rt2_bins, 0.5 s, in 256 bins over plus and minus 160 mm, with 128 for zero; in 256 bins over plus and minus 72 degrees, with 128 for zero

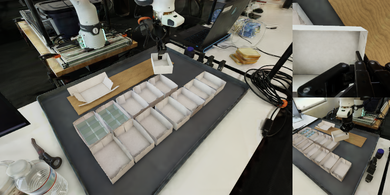R 474 132 88, 0 -1 -100, -82 57 -1, 2. Camera 919 -362 469, -52 47 -72, 66 75 1

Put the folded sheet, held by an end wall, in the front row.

0 153 133 114 128 128 171 255
